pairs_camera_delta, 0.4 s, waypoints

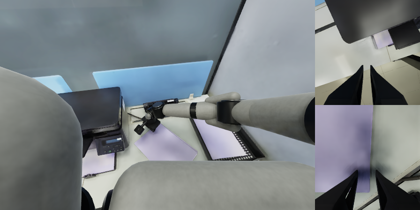R -38 152 714, 1 70 71, -72 -49 49, 37. L -509 121 306, 3 49 87, 99 11 -10, 14. Base. Camera 637, 0 -69 -72

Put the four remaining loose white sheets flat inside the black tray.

R: position x=-1 y=+4 z=+3 grip=+1 | L: position x=+0 y=+0 z=+0 rotation rx=+0.0 ry=-0.1 rz=-0.1 grip=-1 | base forward=+0 left=+0 turn_left=+0.0
